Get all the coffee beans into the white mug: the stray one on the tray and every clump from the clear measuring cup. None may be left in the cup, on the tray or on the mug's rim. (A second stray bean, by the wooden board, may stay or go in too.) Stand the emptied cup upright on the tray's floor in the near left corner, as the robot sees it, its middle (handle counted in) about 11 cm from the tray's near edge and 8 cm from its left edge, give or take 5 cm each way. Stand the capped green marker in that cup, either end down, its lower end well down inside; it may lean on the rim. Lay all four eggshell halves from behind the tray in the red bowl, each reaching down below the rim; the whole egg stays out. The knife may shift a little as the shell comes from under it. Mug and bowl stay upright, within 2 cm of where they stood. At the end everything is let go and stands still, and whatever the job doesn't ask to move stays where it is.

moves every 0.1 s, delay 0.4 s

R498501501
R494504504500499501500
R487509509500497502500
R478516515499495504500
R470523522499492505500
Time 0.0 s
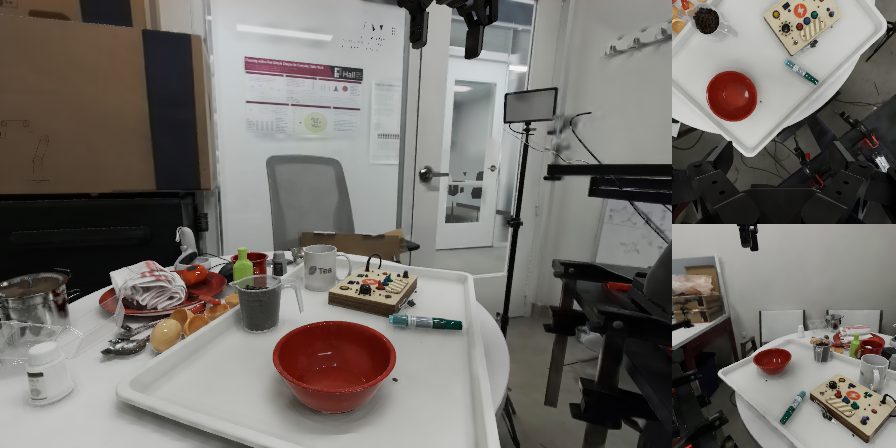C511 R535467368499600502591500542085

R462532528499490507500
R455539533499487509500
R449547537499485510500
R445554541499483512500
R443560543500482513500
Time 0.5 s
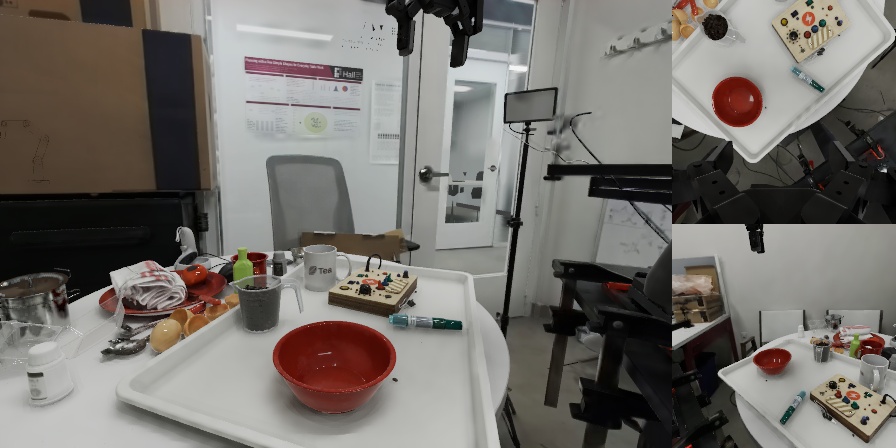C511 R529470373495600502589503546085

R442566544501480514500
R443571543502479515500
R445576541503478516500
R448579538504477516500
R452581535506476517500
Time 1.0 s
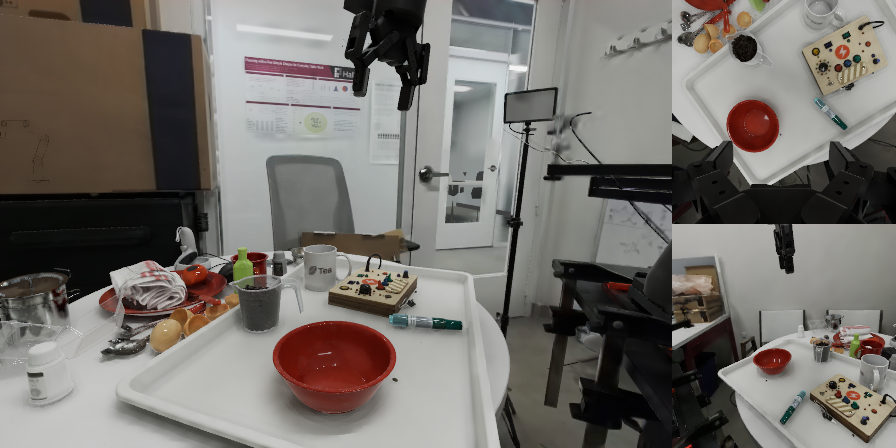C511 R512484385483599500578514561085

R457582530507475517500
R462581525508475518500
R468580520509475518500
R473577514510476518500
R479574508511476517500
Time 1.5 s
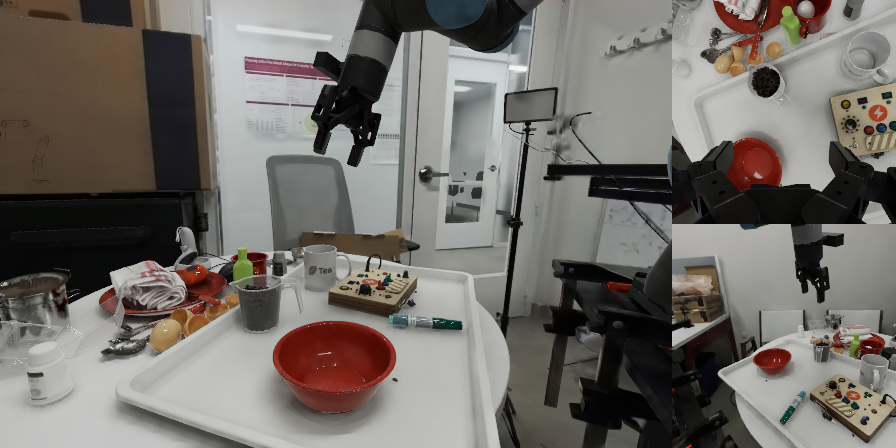C511 R496506398466594499558522578085

R484569503512477517500
R489564498513478516500
R493558493513479516500
R497552489513480515500
R500546487513482514500
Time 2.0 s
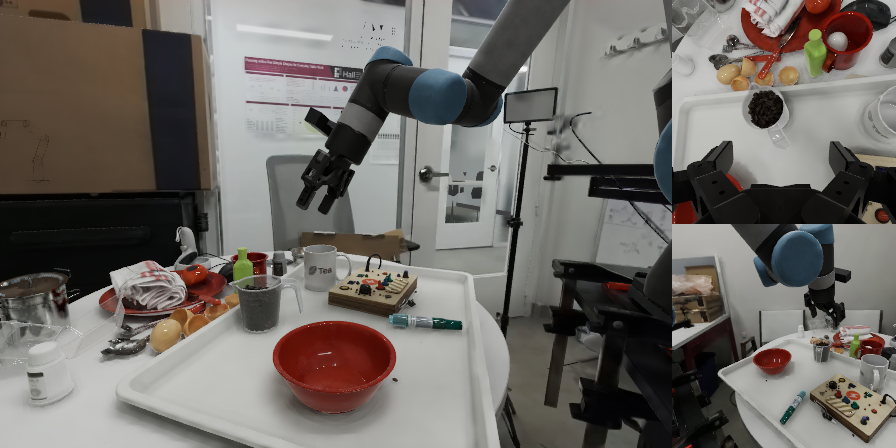C511 R486529403449586497532521592085

R502540485512483512500
R504534484511485511500
R505529484510487509500
R505524485508489508500
R505519487506492506500
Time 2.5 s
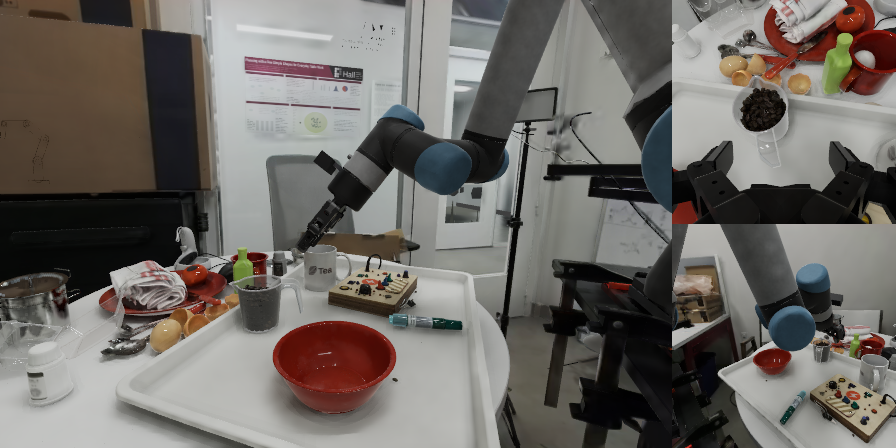C511 R484545402437577497509511599085

R504514490504494505500
R504509493502496503500
R503506495
R503504496
R502503497
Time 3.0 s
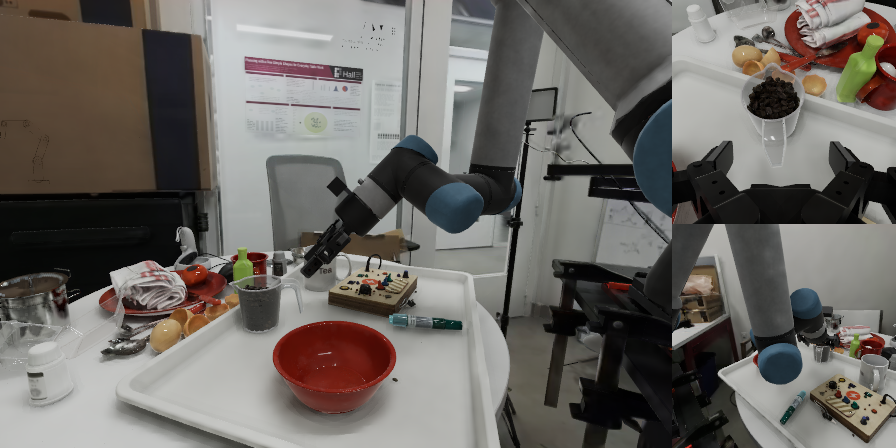C511 R484552398430571496496501600085

R502503497
R502502498
R502502498
R501501499
hold
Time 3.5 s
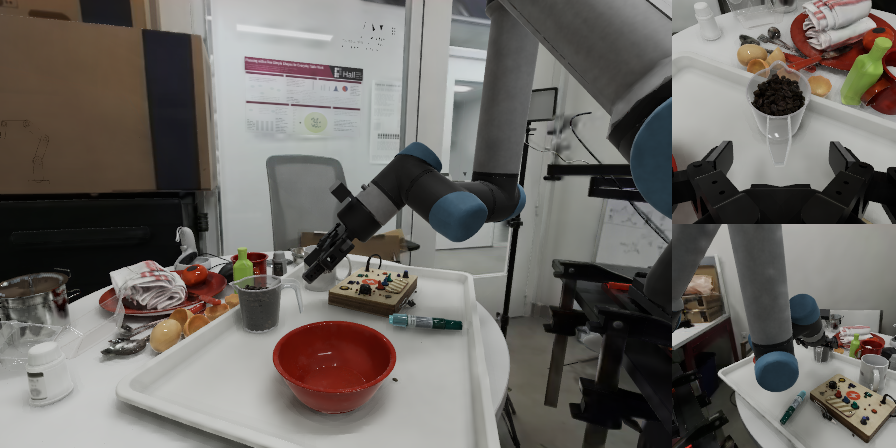C511 R485553397429570496494500600085

hold
hold
hold
R496503500501501500488
R493506500501501500488
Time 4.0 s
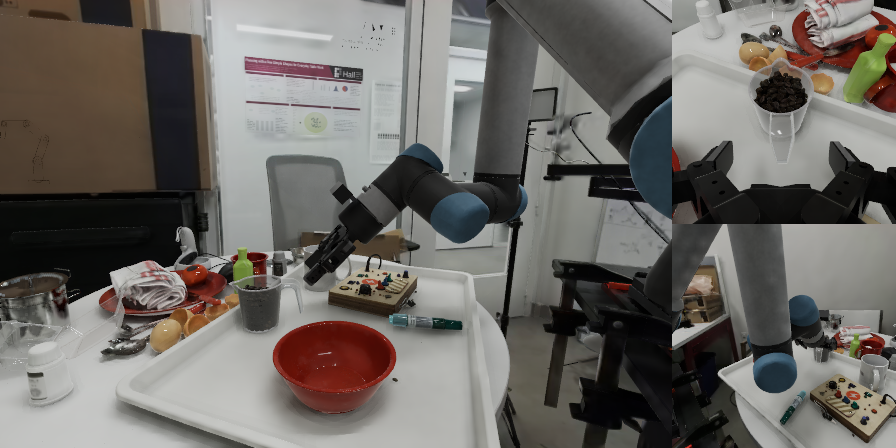C511 R485553397429571495494501600085

R490509499501501500476
R488512499500500500476
R486513499500500500471
R486514499500500500476
R486513499500500500478
R486512499501500500483
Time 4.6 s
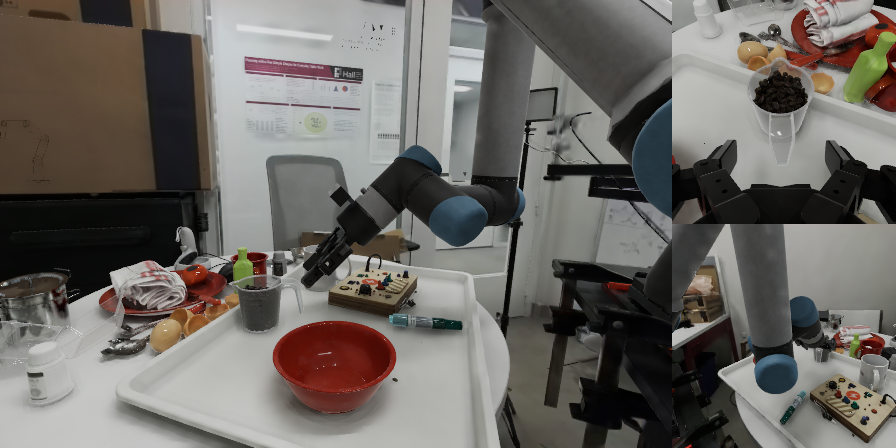C511 R484555396429571496495500600073

R488511499501500500490
R489510499501500500495
R491507500500500500460
R494504500500500500460
R496502501500500500460
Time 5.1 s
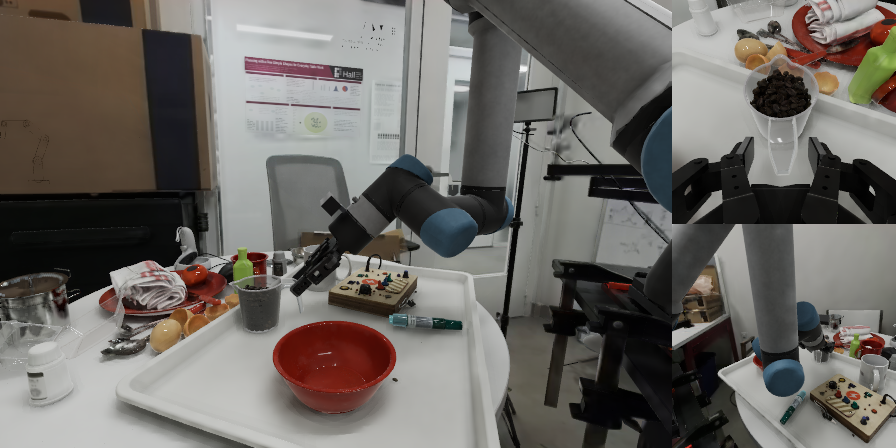C511 R480559396429571496495501600047

R497501501500500500460
R498500501500500500465
R498500501500500500476
R499496500500500500476
R499491500501500500476
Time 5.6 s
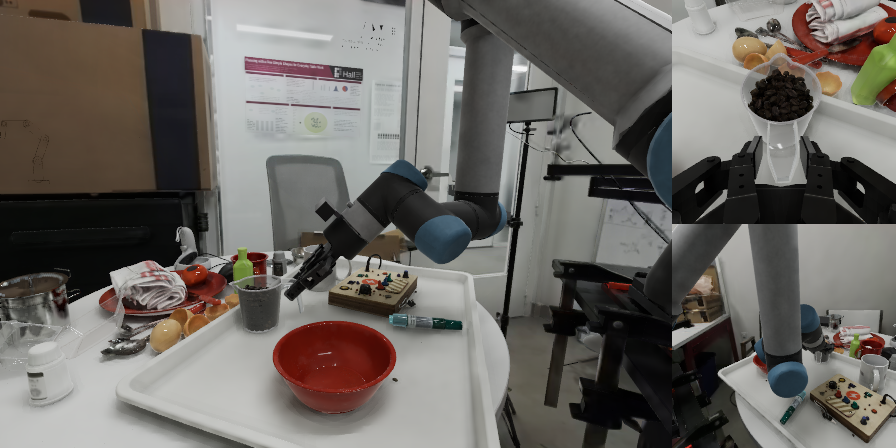C511 R478560396429571496495501600024

R499487500
R500483500
R500480500
R500479499
R500479499
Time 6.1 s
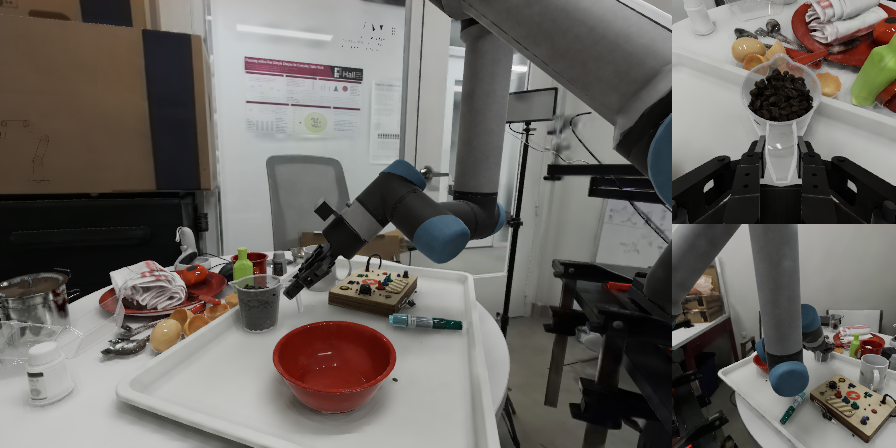C511 R478559396430571496495500600024

R500478499
R500483499
R501487499
R501492499
R501494499
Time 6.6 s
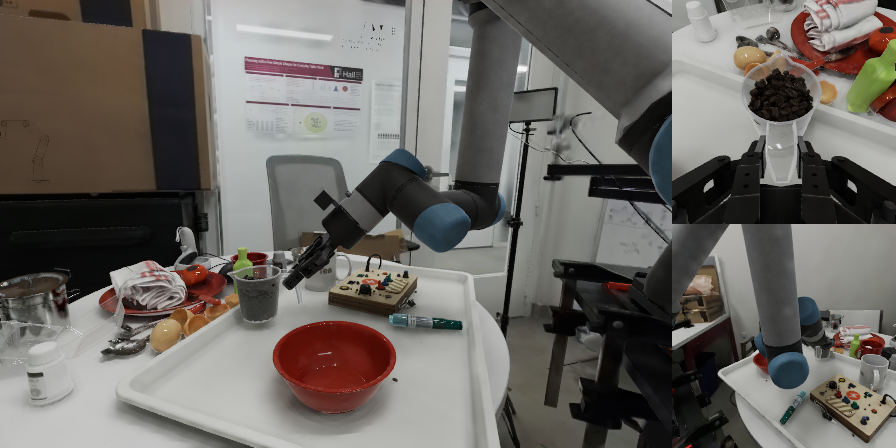C511 R478555396430571497495500600024

R501496499
R500496500
R500497500
R500498500
hold
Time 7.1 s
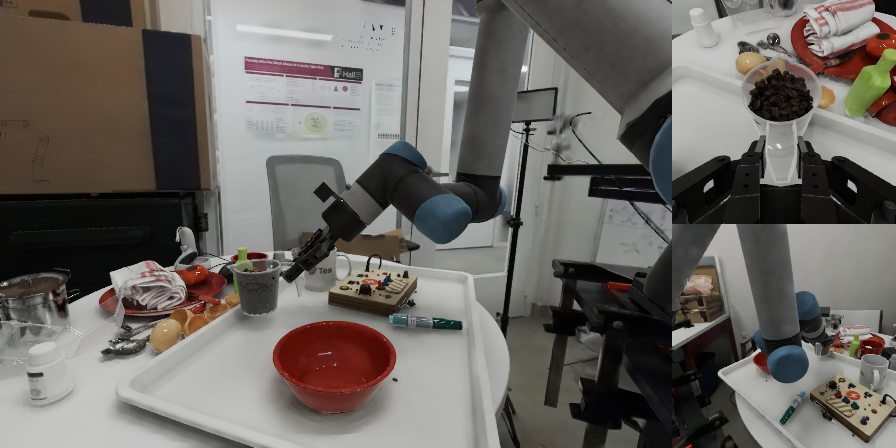C511 R478552396430571497495500600024

hold
hold
hold
R502500500500508500490
R504499499500516500490
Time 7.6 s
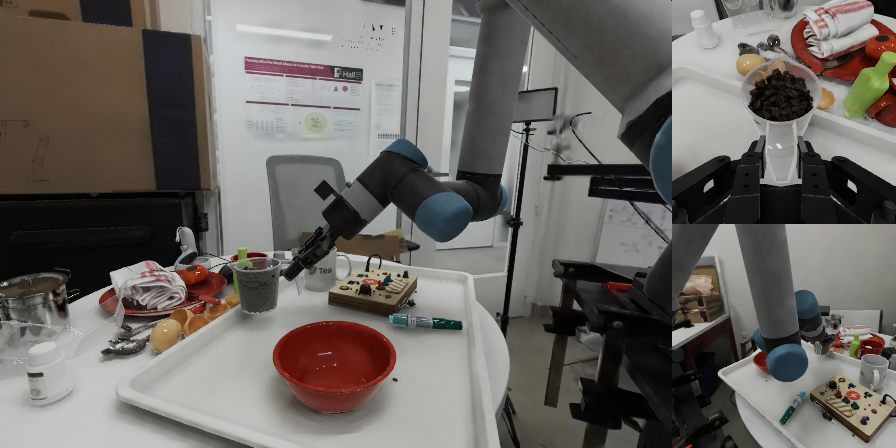C511 R478551396430571497495500600024

R506498498499523500490
R507499497499528500490
R507499497499531500490
R507499497500532500490
R506499497500533500490
R505499497500533500490
R504499497500533501490
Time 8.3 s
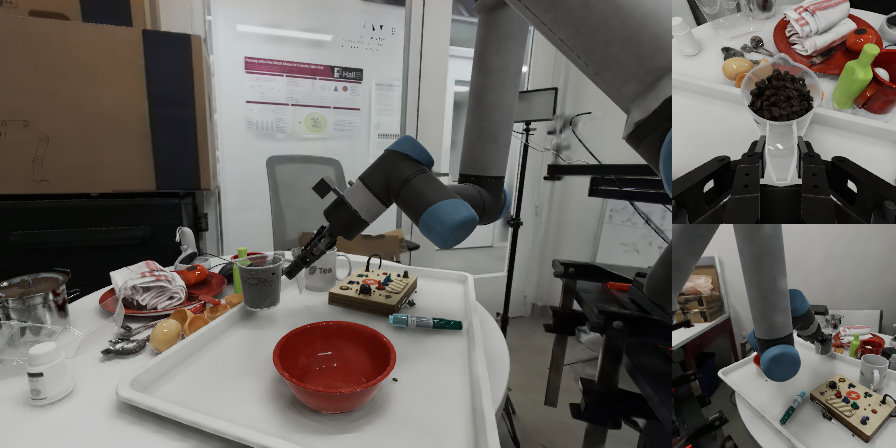C511 R479550396431571513518500598024

R503499498500533501490
R502499498500534501490
R501499500500534501490
R500498501500534500490
R499498501500533500490
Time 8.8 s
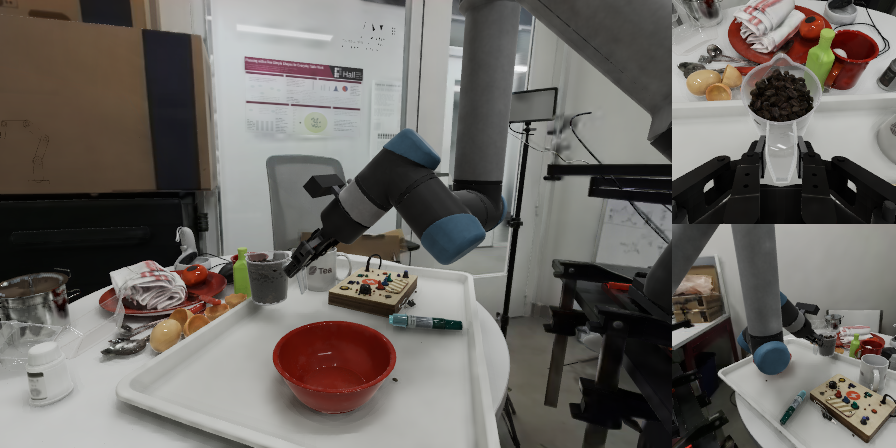C511 R480550395438571534547500588024

R498497503500533500490
R496496504500533500490
R495495505499533500490
R494494506499533500490
R494494508498533499490
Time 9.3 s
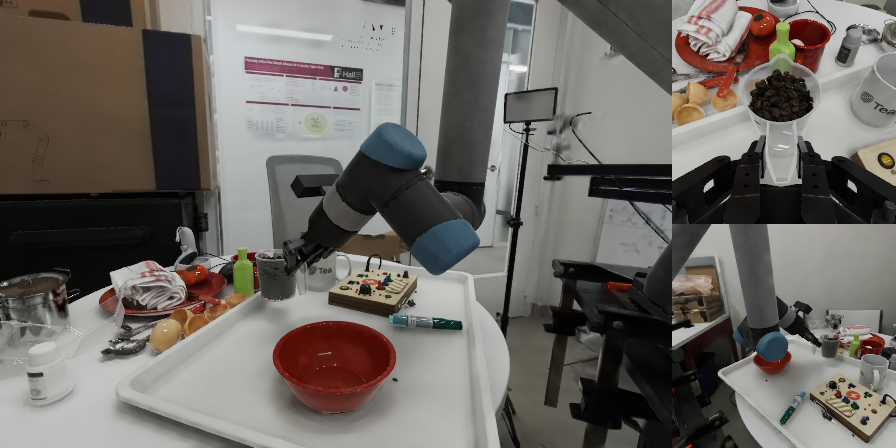C511 R481549395456571554577500564024

R493493509497533499490
R493492512496533499490
R493492513495533499490
R493491515494532499490
R494491516494532499490
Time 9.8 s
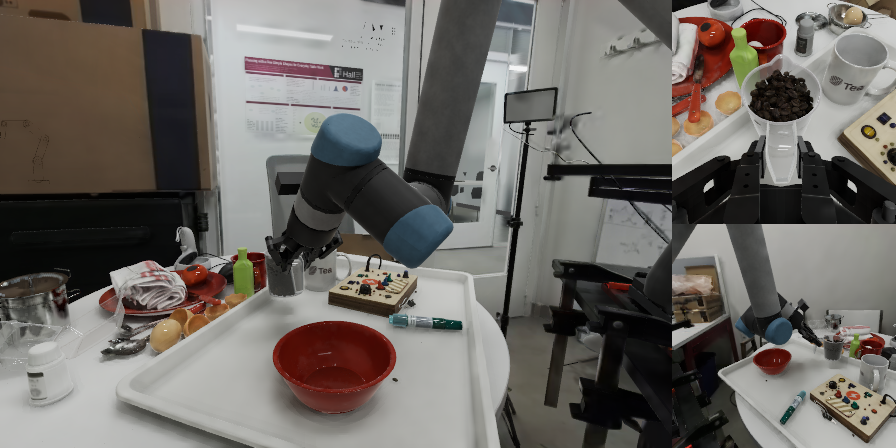C511 R480549397477573564594500533024

R494490518493532500490
R495490519492532500490
R496490520491530501490
R498489521490528502490
R500489522488523503490
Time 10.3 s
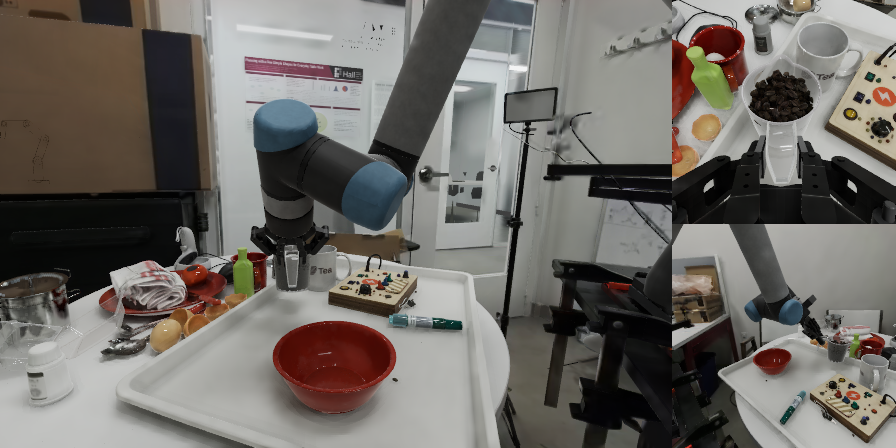C511 R478547401498577563600500503024

R501488522486518503490
R502487521485513504490
R503486521484509505490
R504486520484505505490
R504486520483503506490
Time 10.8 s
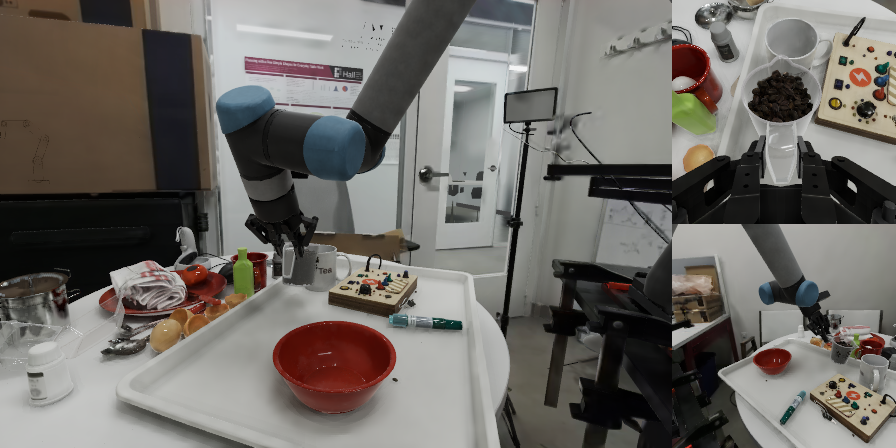C511 R478544407514585551597500474024

R504485519482502506490
R504485519482501506490
R504485519481501507490
R504485519480500507490
R504484519478500508490
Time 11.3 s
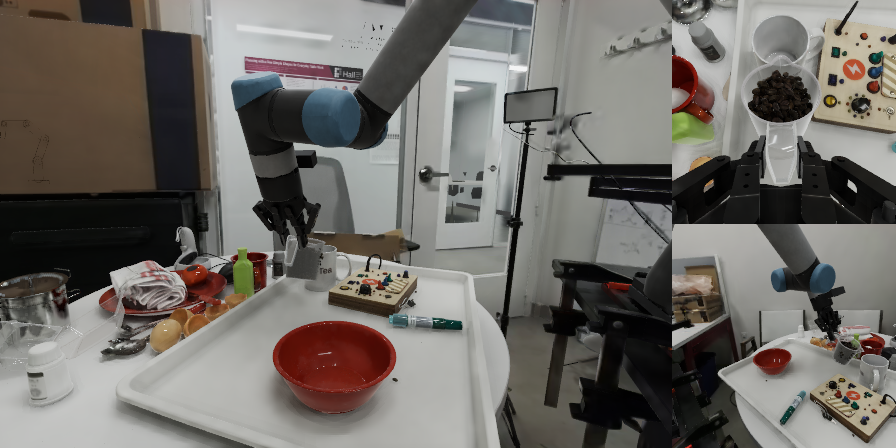C511 R479541412513592536595499468024

R504484519477500508490
R504484519476500509490
R504484519475501509490
R505484519475501509490
R505484519475501509490
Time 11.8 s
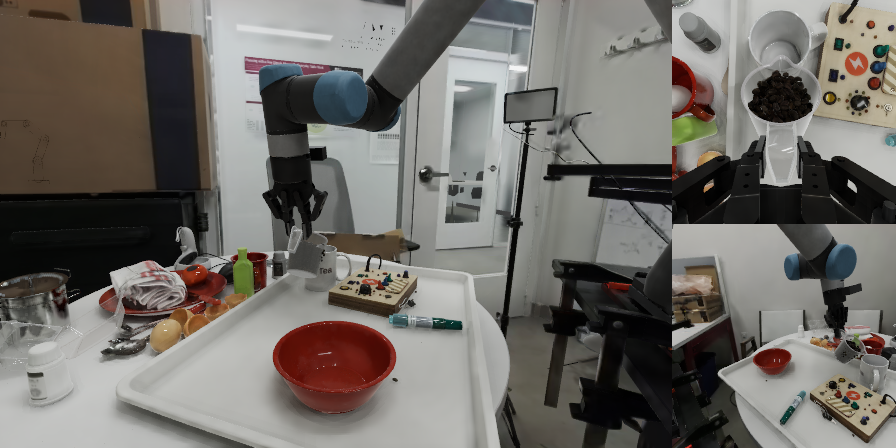C511 R481537417505599513595499468024

R503487515481500507490
R502490511487500505490
R501495507493500503490
R500498504496500501490
R500500503
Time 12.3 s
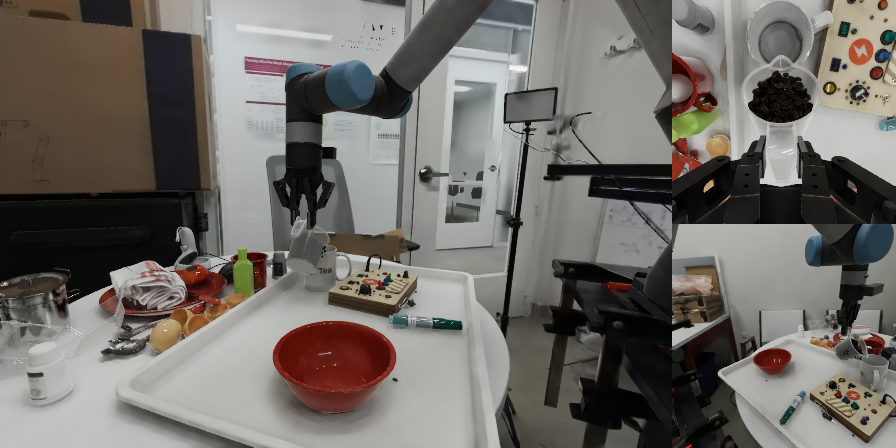C511 R482533422497599490595499468024

R500501502
R500502502
R500502501
hold
hold
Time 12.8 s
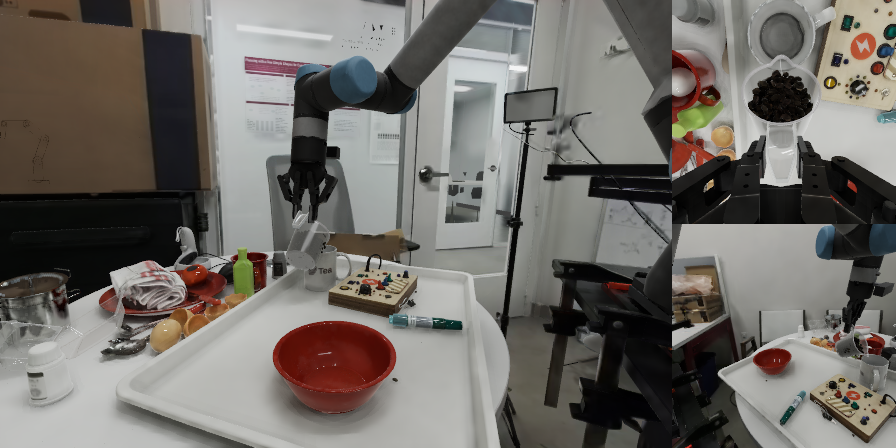C511 R483531423495598483595500468024

hold
hold
hold
R501497504495500502490
R503495509489500504490
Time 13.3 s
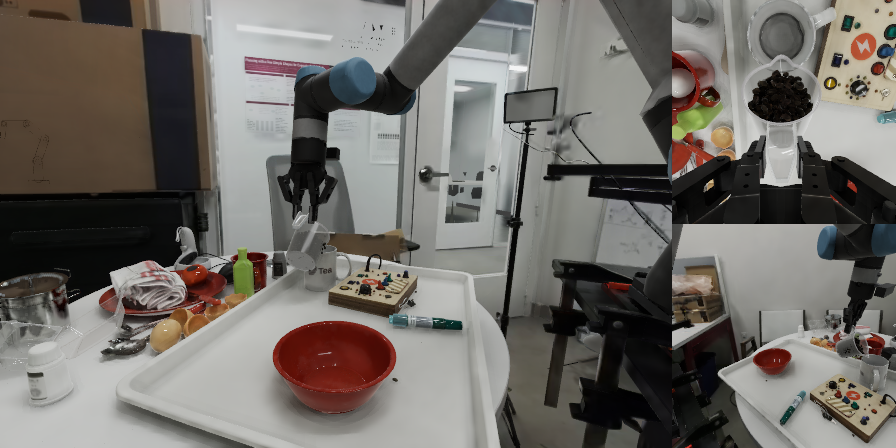C511 R483532424495598482595499468024

R504493513483500506490
R505491517479500507490
R505491518477500508490
R506491519476501509490
R506491520475501509490
R506492520475501509490
R506493520476500508490
R506494519477500508490
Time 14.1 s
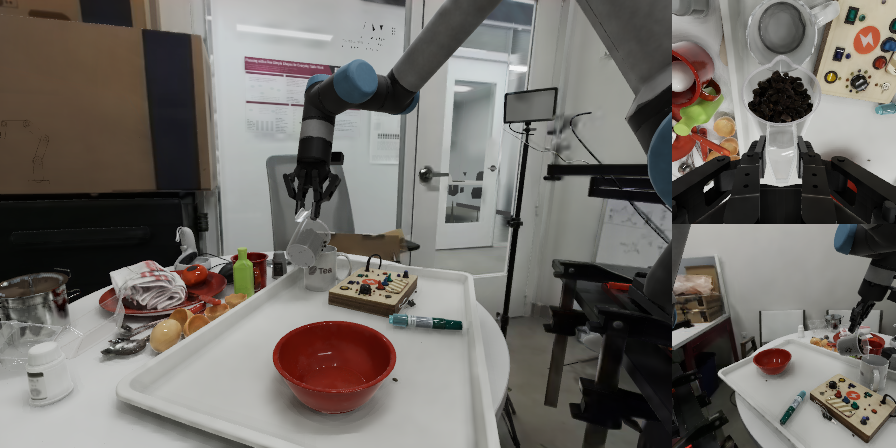C511 R484529428488592462595499468024

R506495518480500507490
R505496516482500506490
R505497515484500506490
R504498513485500505490
R504499512486500505490
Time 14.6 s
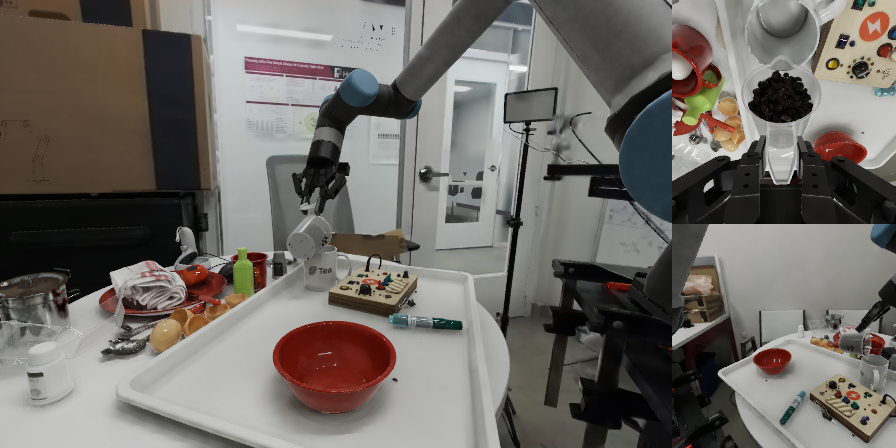C511 R486528434481579441595500468024

R504499511487501504490
R503499510488501504490
R503499510489501504490
R503499510490500504490
R503500510490500504490
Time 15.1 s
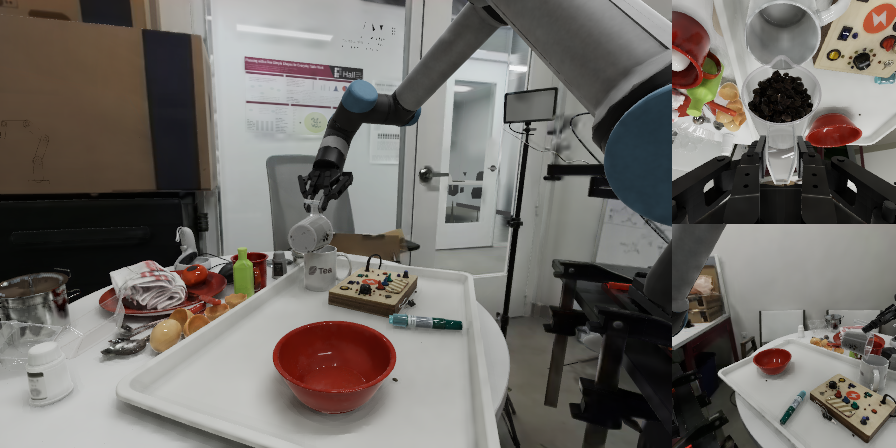C511 R487527438477568430595500468024

R503500509490500503490
R503500509490500503490
R503500509490500503490
R503501509490500503490
R503501510490500504490
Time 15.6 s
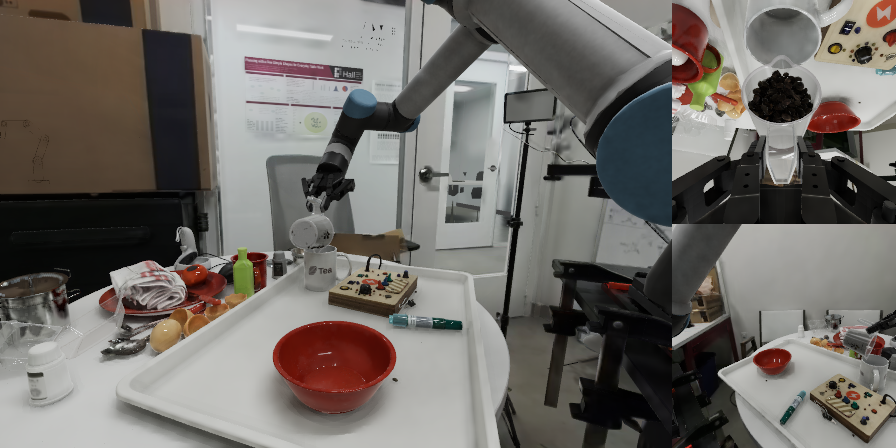C511 R488527441475560424595500468024

R503501510490501504490
R503501510489501504490
R503501510489501504490
R503502511488500504490
R504502511488500504490
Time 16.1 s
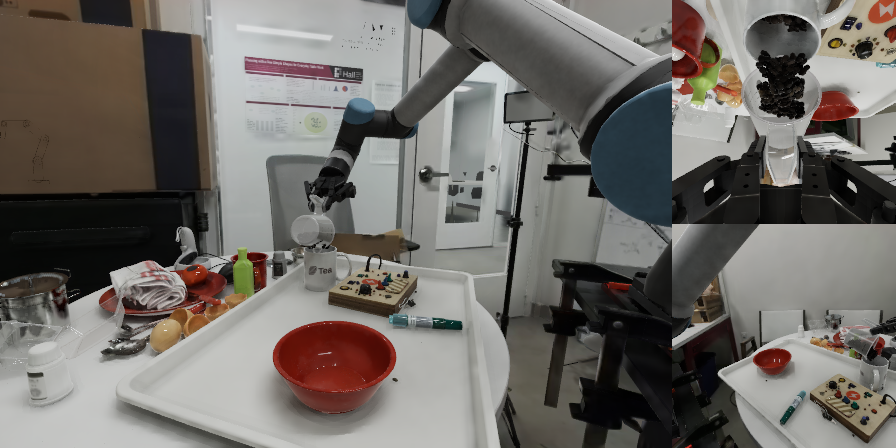C511 R489528443473551418595500468024

R504503511487500504490
R504503512487500504490
R503502509490500504490
R502501506493501503490
R501500504496501502490
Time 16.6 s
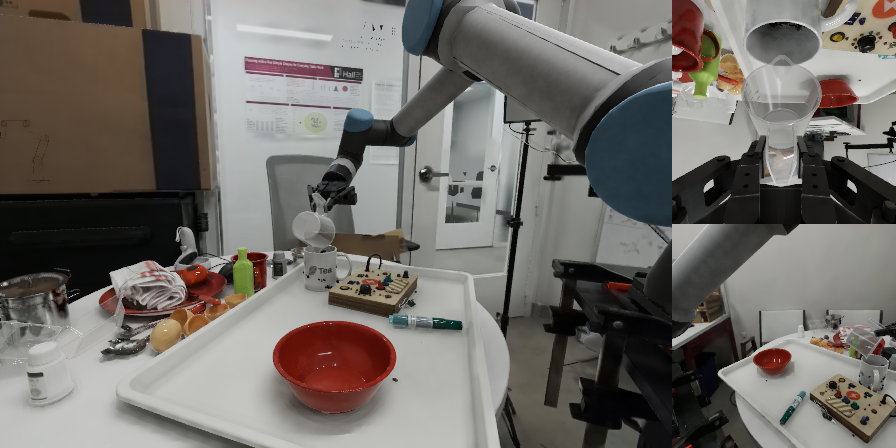C511 R490528446471539413595500468024

R500499502
R499496498502500499490
R498493494505500498490
R497490491508500497490
R496486488510500497490
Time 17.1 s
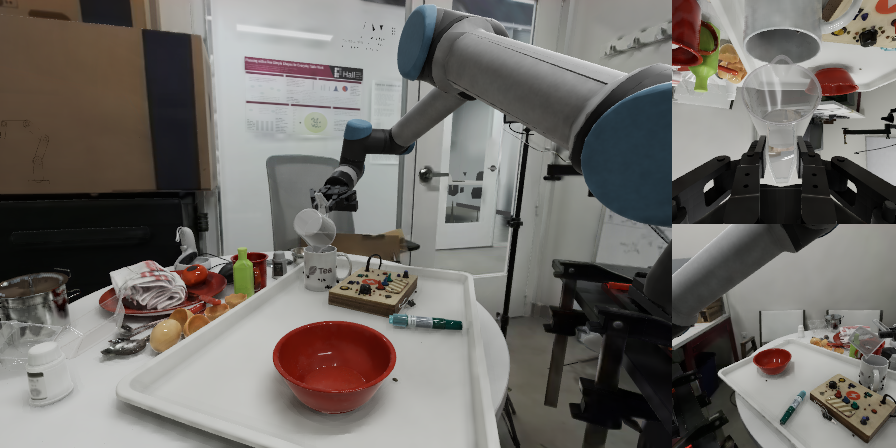C511 R491529448470531410595500468024

R496484487511500496490
R495483486512500496490
R495483486512500496490
R495482485512500496490
R495482485511500497490
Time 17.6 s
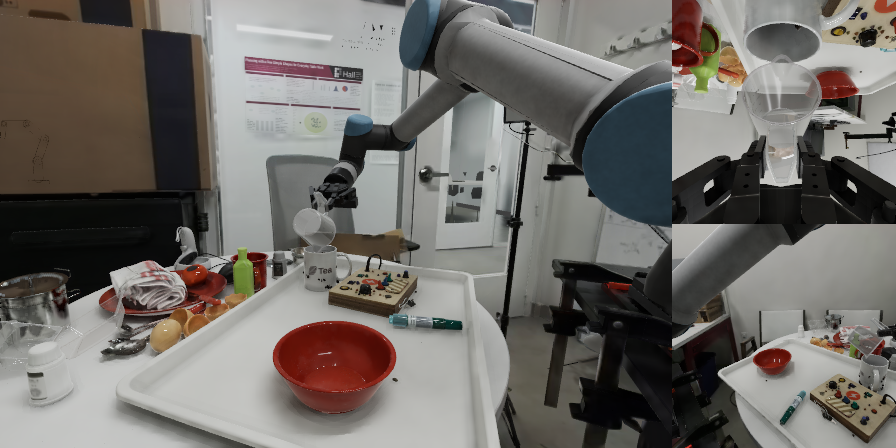C511 R490527446470539413595500468024

R496482485511500497490
R496482486511499497490
R496482486511499497490
R497486489509499497490
R498489492506500498490
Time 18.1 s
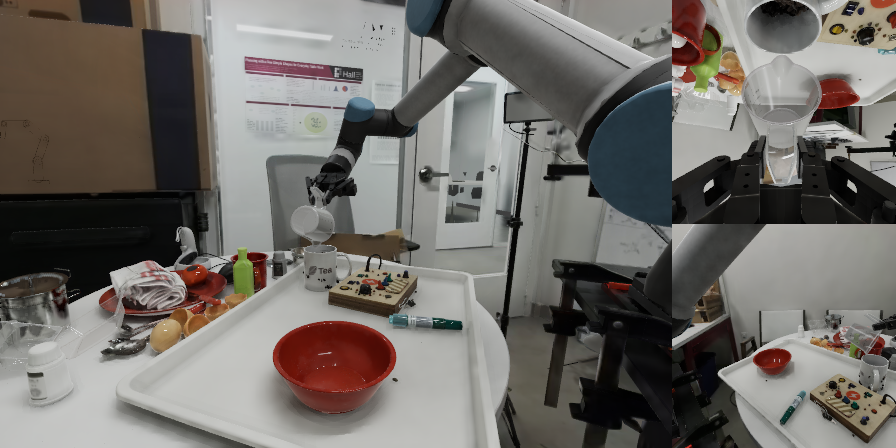C511 R489523443472549417595500467024

R498492494504500499490
R499494496
R499496497
R499496497
R500497498
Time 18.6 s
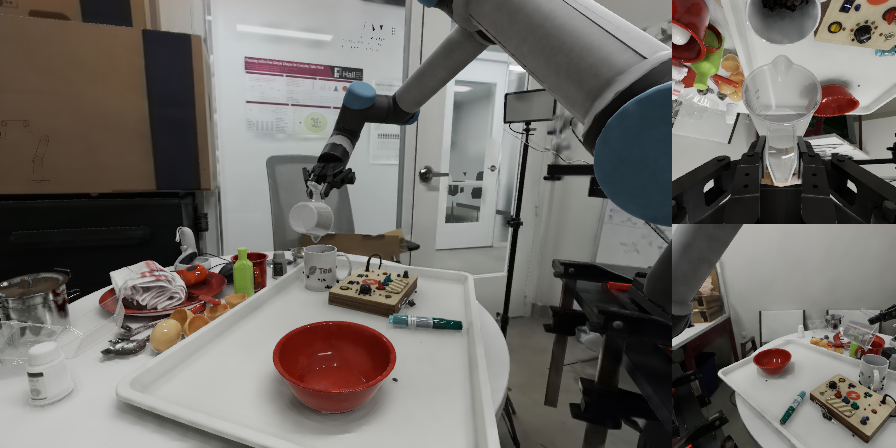C511 R488519440473557422595500468024

R500498498
hold
hold
hold
hold
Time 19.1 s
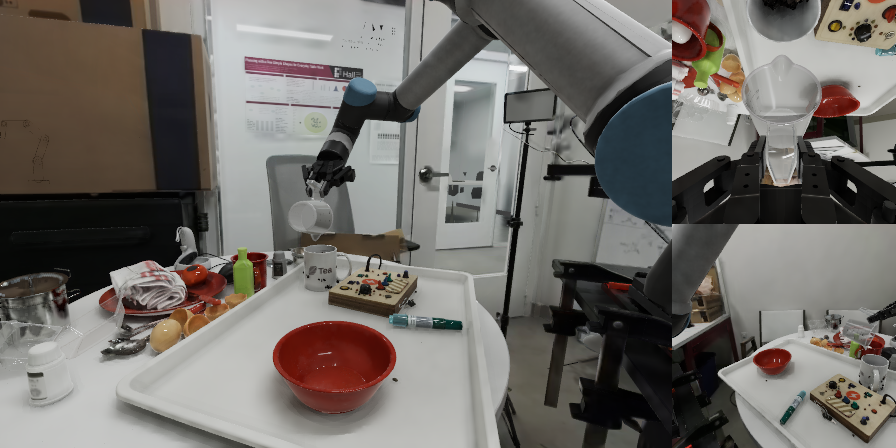C511 R488518440474557423595500468024

hold
R499501499
R498502495499500497490
R496503489499499495490
R494505480499499491490
R492507471498498487490
R490509461498498483490
R488510453499498480490
R487512445500498477490
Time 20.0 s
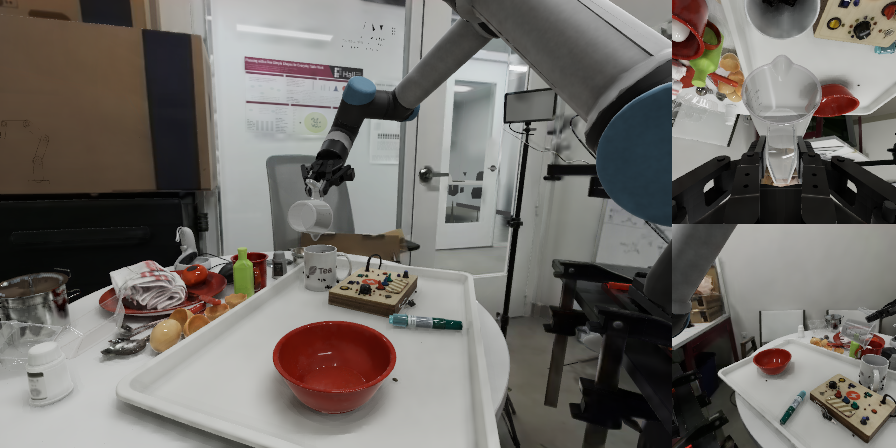C511 R487518438475558422595498468024

R487513438501498474490
R488514431503498471490
R490515426505497468490
R493515421507497466490
R495516418510498464490
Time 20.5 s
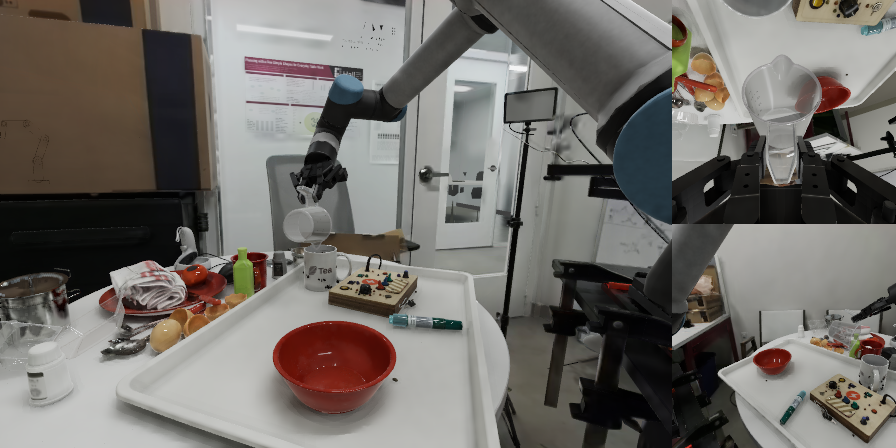C511 R484521425489560421593478470024

R498516415512498463490
R502516414515499463490
R505516413518499463490
R509516414522499464490
R512516415525499465490
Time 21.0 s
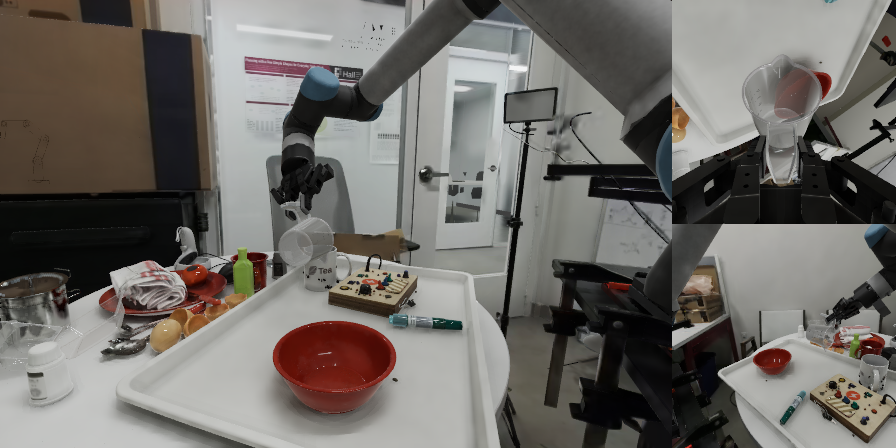C511 R481527399516565426579446470024

R516515417528500467490
R519515419530500469490
R521514422533501472490
R523513425535501474490
R525512429536501477490
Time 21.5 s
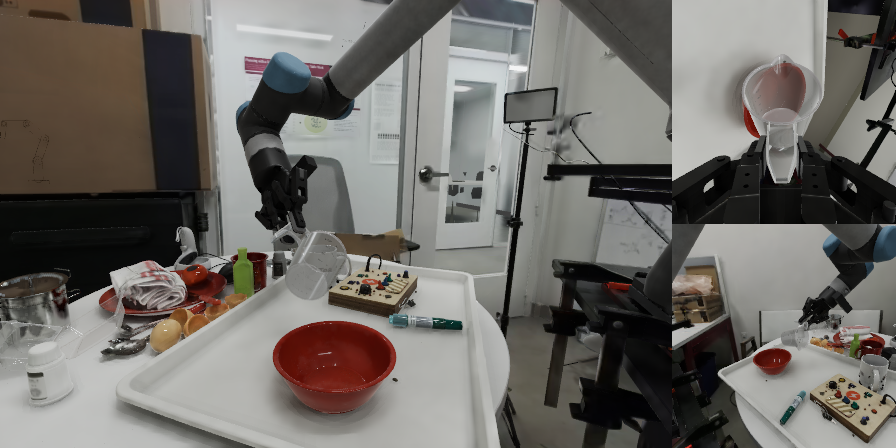C511 R483531375540568439557429459024

R527511433537501480490
R528509438537501483490
R528508443537501487490
R528507447537501490490
R528507452536501493490
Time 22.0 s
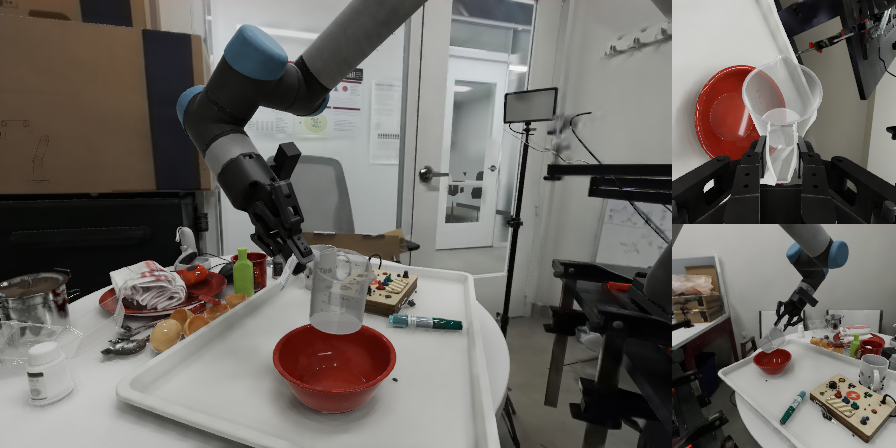C511 R490535350562571466535436431024

R527506456535501495490
R525505460533501498490
R524504465530501499490
R521503469527501501490
R519503473524501502490
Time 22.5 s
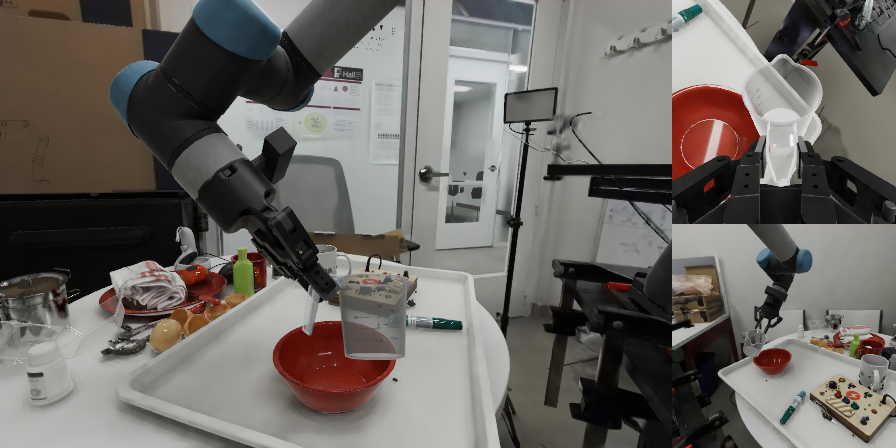C511 R498538335569572490529460413024

R517502478521501503490
R514502482518501503490
R511501486514500502490
R508501490510500502490
R505500494506500501490
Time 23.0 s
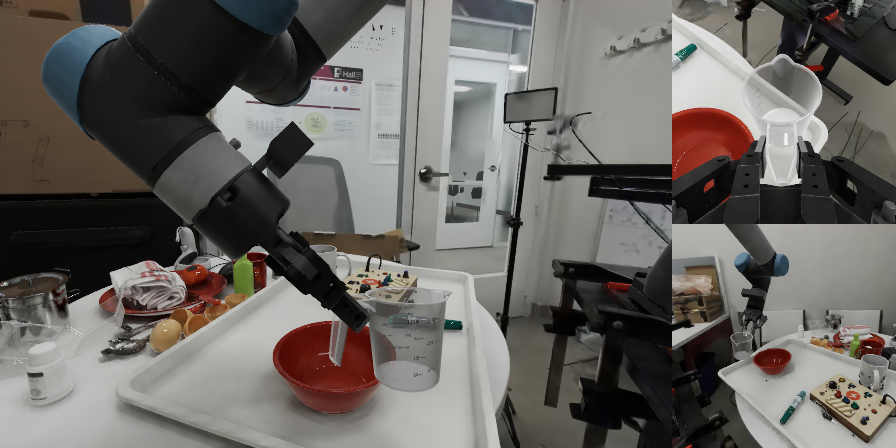C511 R504539325569571511528487405024

R503500496504500501490
R501500498
hold
hold
hold
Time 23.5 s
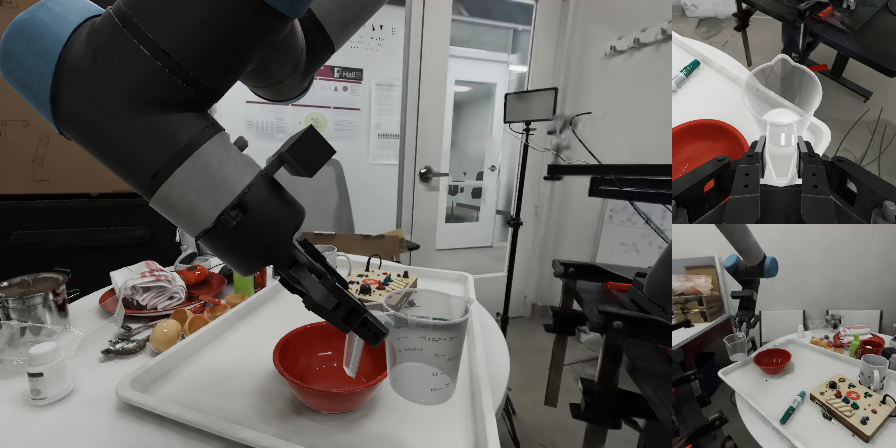C511 R507539322568571519528499404024

hold
hold
R500505500
R500511500
R500516500
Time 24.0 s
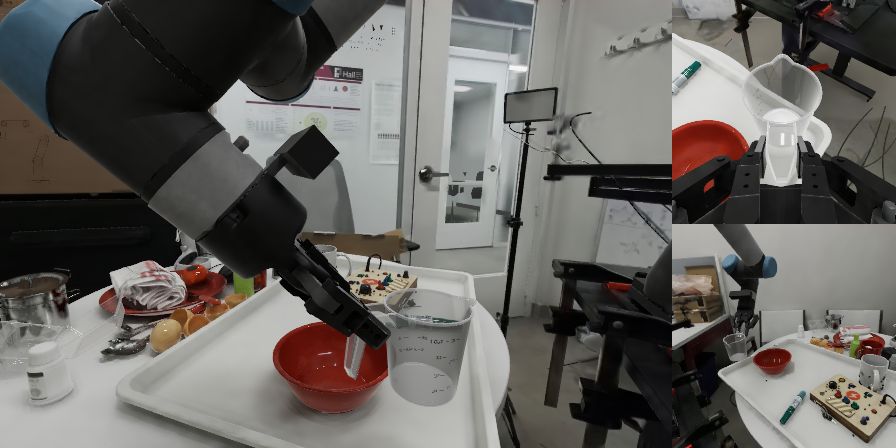C511 R507539322568571520528500404024

R501520500
R501522500
R501524500
R501524500
R501525500
R502525500
R502525500
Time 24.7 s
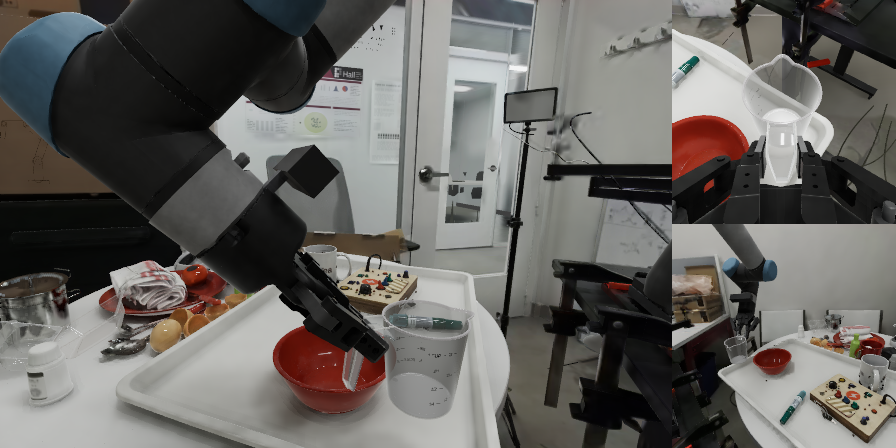C511 R507543322567571520528501404024

R502525500
R502525500
R501525500
R501525500
R501524500
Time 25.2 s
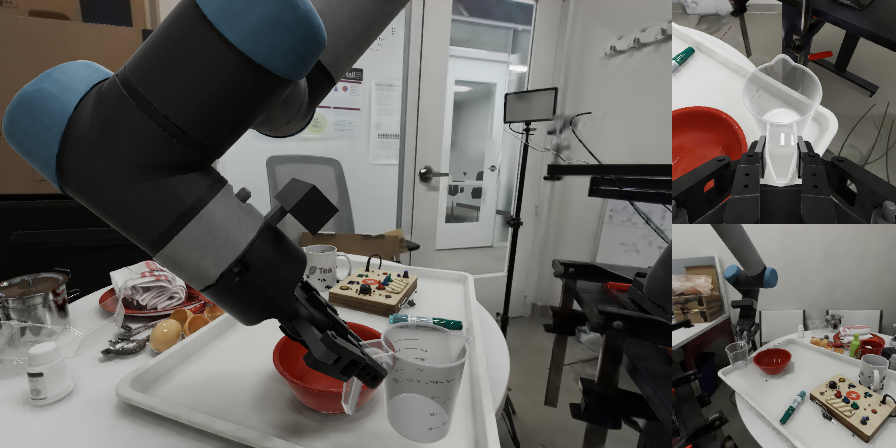C511 R507551322567571520528501404024

R502522500
R502519500
R502516500
R502512500
R501509500
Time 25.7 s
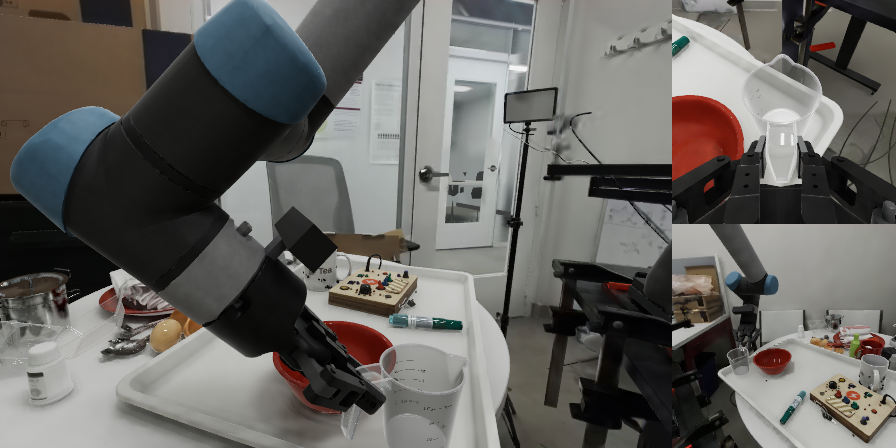C511 R507557322567571520528501404024

R502506500499500499524
R502505500499500499524
R502504500499500499524
R502504500500500499524
R499499499500500499523
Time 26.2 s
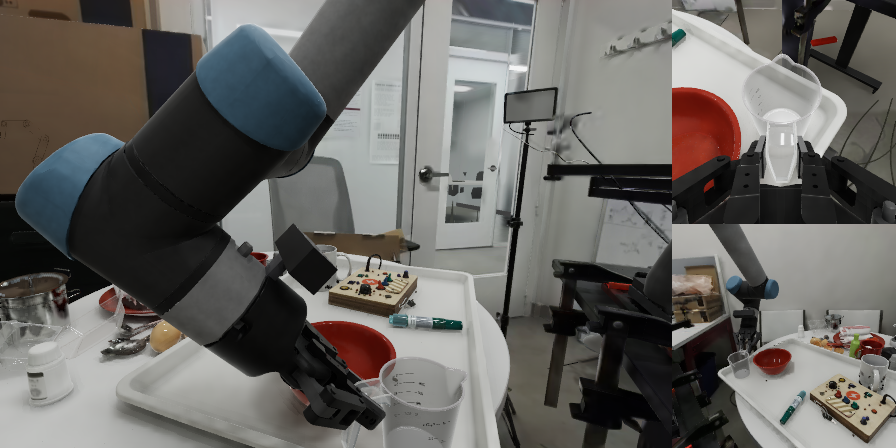C511 R507559322567571520528501404024

R495493499500500499508
R492488498
R489484497
R488480497
R488478497
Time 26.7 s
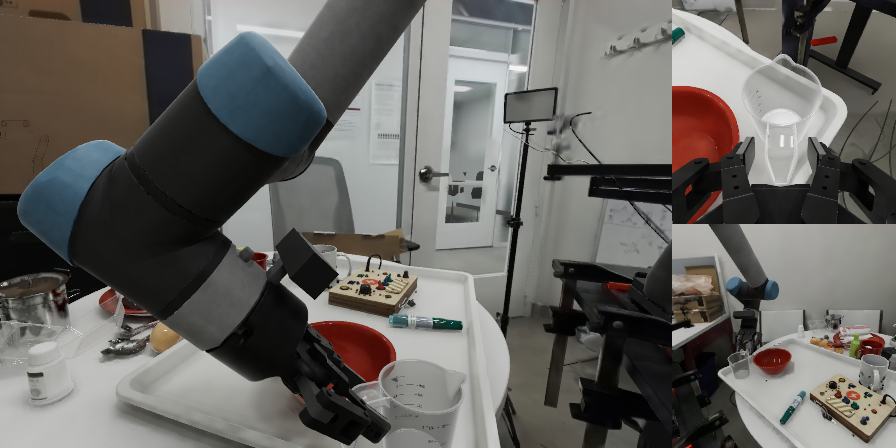C511 R507560322568571520528500404048

R490476497
R491474498
R493473498500500501494
R495473499500500501494
R496478499500500501494
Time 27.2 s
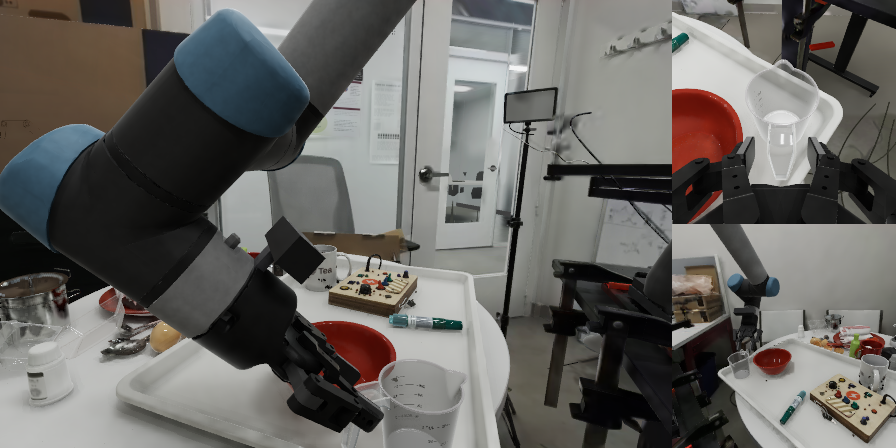C511 R505555321569570520528499404048

R496484499
R496489499
R496492499
R496494499
R497495499
